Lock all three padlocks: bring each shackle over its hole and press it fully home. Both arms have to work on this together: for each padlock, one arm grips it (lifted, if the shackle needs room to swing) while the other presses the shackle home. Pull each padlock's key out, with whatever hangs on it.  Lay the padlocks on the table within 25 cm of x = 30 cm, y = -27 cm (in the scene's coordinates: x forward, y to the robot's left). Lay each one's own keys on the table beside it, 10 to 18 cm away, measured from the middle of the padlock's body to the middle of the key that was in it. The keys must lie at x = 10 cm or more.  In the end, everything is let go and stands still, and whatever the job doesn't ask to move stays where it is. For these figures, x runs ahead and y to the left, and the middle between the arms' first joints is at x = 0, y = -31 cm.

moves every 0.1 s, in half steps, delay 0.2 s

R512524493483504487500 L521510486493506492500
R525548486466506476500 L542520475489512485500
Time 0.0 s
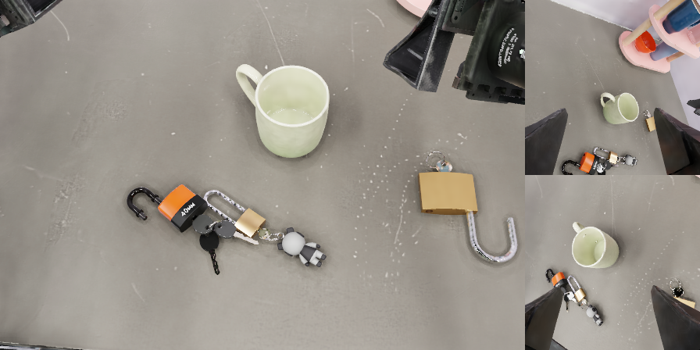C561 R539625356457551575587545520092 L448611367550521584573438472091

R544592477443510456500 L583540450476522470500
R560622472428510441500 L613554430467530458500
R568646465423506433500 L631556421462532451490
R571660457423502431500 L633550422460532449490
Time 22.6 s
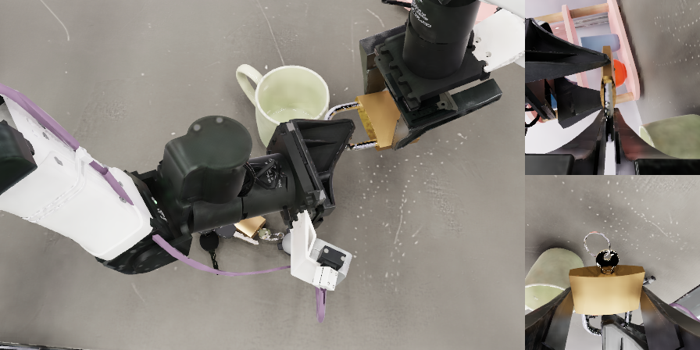C561 R534650354509600504535500406067 L523648348591522535476597502007

R487500489493500509490 L506502500496502498494
R487500489493500509490 L506502500492500497494
R487500489492500507490 L508502499492500497494
R485498491495500508490 L510502499492500497494
R483498491495500508490 L510502503498500498494
R481498491495500508490 L512502505502502500494
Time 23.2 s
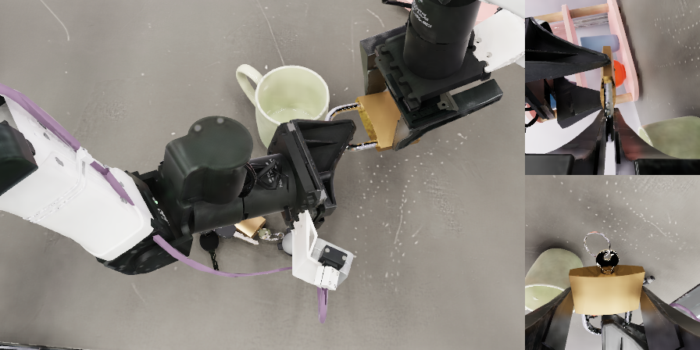C561 R534650354510599503534499406067 L523648347591522534477597500007

R481500493497500508490 L508502505
R483500493497498508490 L506502502504502502494
R486502495497498508490 L498500496
R492502499497498508490 L489498493
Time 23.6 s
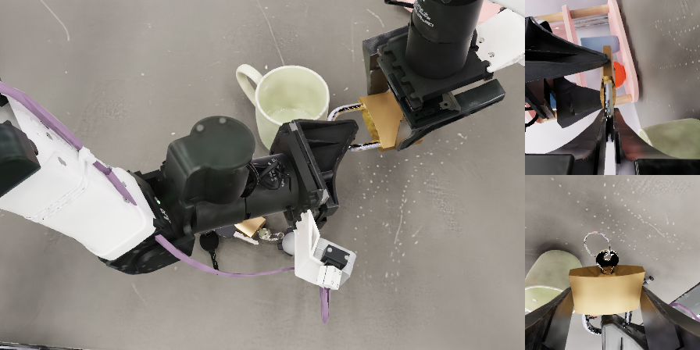C561 R535650354510599503534499406067 L524648348592521534477597499007

R494502498497498508490 L475496490504502502528
R496502498497498510490 L463494483504502502528
R498504500497498508490 L429490467504502500525
R513506517506498498490 L402488453
R539524511515498485490 L410498446480500495500
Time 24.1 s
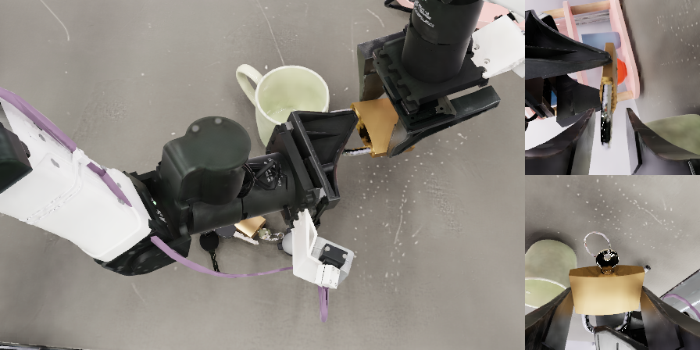C561 R531649350502600496534495406067 L520647347591521536478598500034

R560540498518498475490 L432506447459498489500
R586574474525498462490 L478538447417490482500
R602590465533496456490 L502580448380484482500
R591598486539496459490 L522608440356478480512
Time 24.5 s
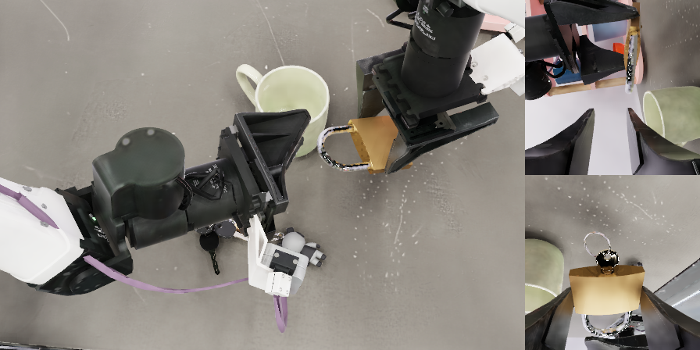C561 R534655343505599490534489407067 L509639343590514540489599490034

R571600513542498465490 L532608442346472477512
R543592547542500475490 L532610444344464475520
R528582560541500481490 L528622442340460475512
R523558565535500483490 L524622440348460479520
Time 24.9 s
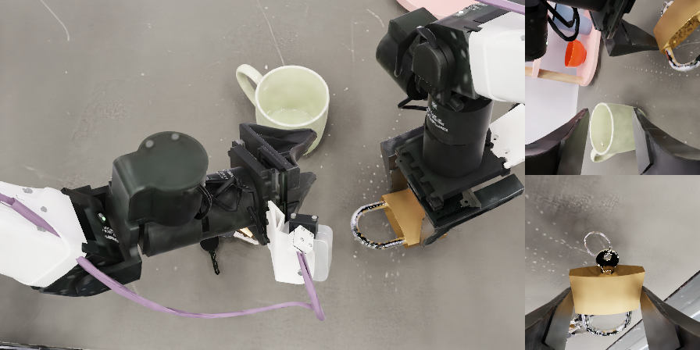C561 R542669332517598493536487408067 L514648339589525539508574434049

R524546560531502484490 L522612438356460478512
R530532552527502482490 L514582445393470486520
R533522544525502482490 L507558451425482491512
R535518540521500480490 L499540460456494497512
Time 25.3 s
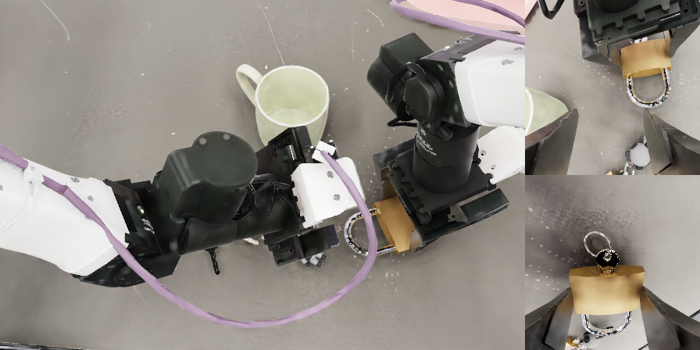C561 R541675335516599499536494407067 L519661335584538538533518408071

R537516537521500480490 L498532466472502502505
R537516537521500480490 L496530468482506505500
R537516537521500480490 L496528470488508507500
R537514536519500481490 L494528472491510509500
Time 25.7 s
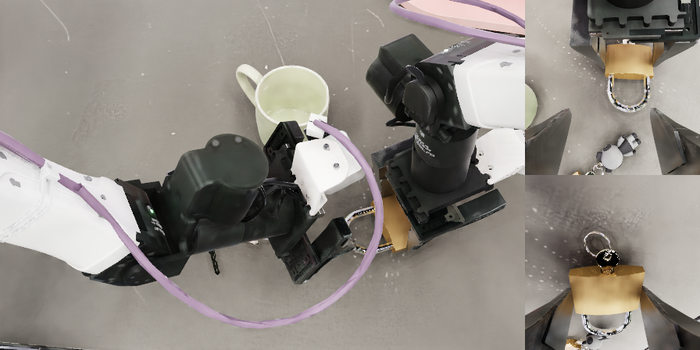C561 R541675335516599501535495407067 L519662333584539538540503408084

R532510532517500483490 L494528472491510509500
R528504528513500485490 L494528474493510509500
R522502521509500487490 L494522478494510506500
R519500515507500489490 L495516482496508504500
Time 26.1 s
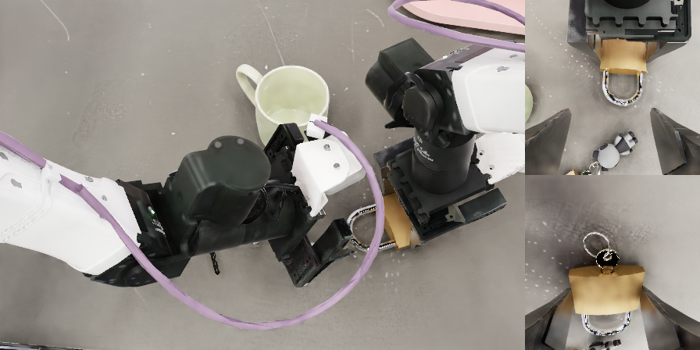C561 R542677338520598506536498407067 L519664332583542537540501408084

R515500507503500492490 L495510488498506502500
R508500503 L493508492
R504500498 L494506496
L496504498
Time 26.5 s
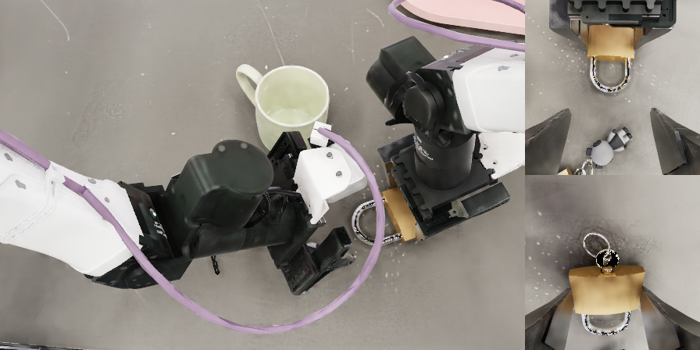C561 R545677340524597509535500406067 L519666330584544533537500407084

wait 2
L500498502
L500498502
L500496504
L502496504
L502496504
L502496504
L502496504
R500498498498500500514 L502496504
R500498498498500500514 L502496504
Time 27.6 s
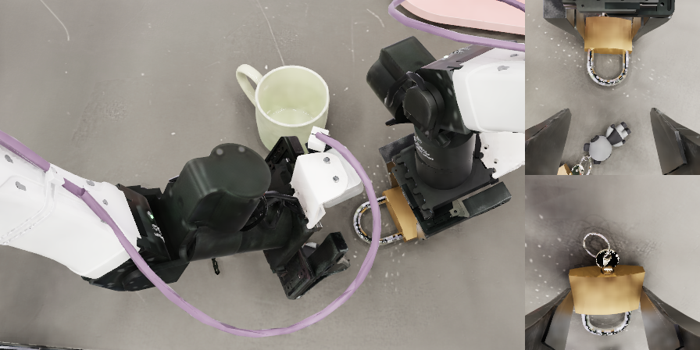C561 R545677340524597509535500406067 L518666329583544533536500407084

R508498503497500508513 L517502509
R515498511495500514500 L531508514
R525500518494500527500 L552518524
R525500520492498533500 L568512529
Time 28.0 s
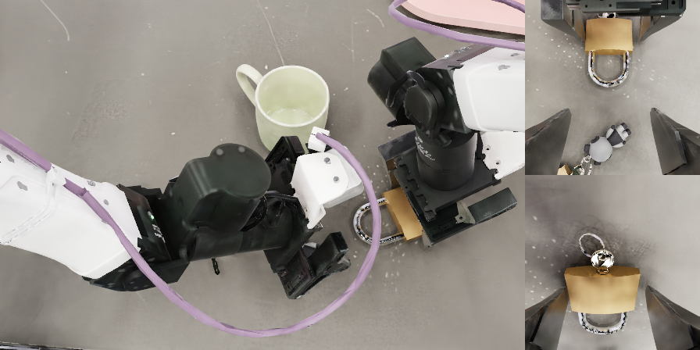C561 R548677340524597505534497406080 L520669330583546532536500407084

R518500521494496534500 L570504531502498494500
R503500514498494530500 L552494522504498494500
R495502512500492526500 L541494517504498494500
R493502513502492524500 L537496515
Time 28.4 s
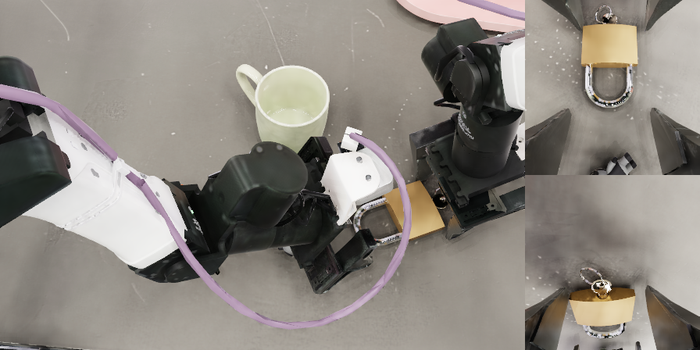C561 R554677342513599499533495406080 L528673333583546532536500407084

R495504514502494522500 L537500517
R497506514501498520500 L535500516
R495506514501498518500 L529496514
R491508513503498514500 L527496512
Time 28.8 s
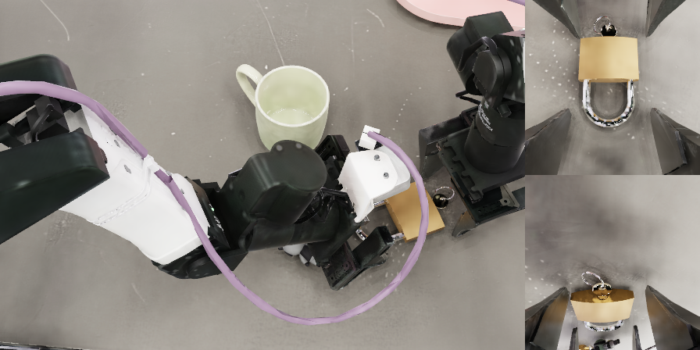C561 R555677342506600497535496406080 L531675335583546532536500407084

R489506513505498512500 L525496512
R489504515507498510500 L525498512
R489504515507500508500 L523498510
R491504515507500508500 L519494509
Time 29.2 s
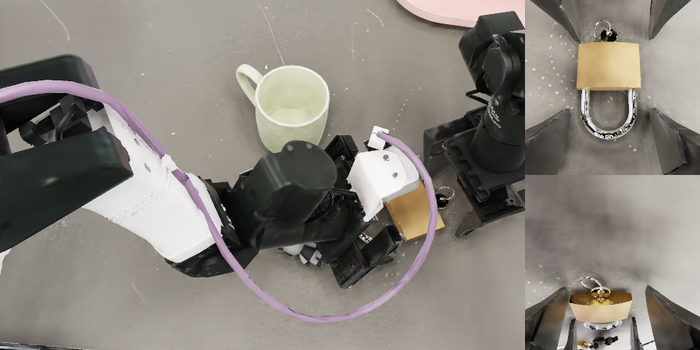C561 R555678342503600496536496407080 L533676335583546532536500407084

R491504515507502508500 L513494507
R491504513504502506500 L510494505
R494506506 L508494505
R496504500 L508494505
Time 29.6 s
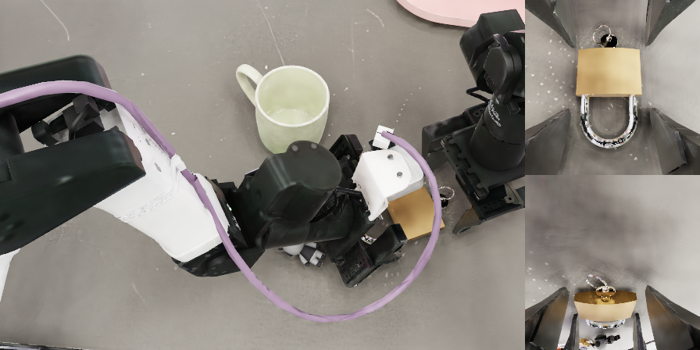C561 R554678344501600499536499407080 L534676336584544532536500407084

L508494505
L506496504
R502502496
R502502496
